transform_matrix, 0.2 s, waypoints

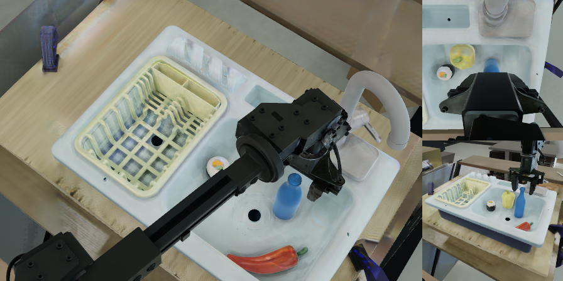R 372 -77 106, 2 -1 -100, 2 -100 1, 42. Camera 113 -144 710, 35 27 -90, 61 -80 0
matrix: 1.000 0.016 0.019 0.372 0.016 -1.000 -0.014 -0.077 0.019 0.014 -1.000 0.106; gripper: 0.042

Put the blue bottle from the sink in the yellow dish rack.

matrix: 1.000 0.017 0.009 0.371 0.017 -1.000 -0.011 -0.075 0.008 0.011 -1.000 0.103; gripper: 0.034
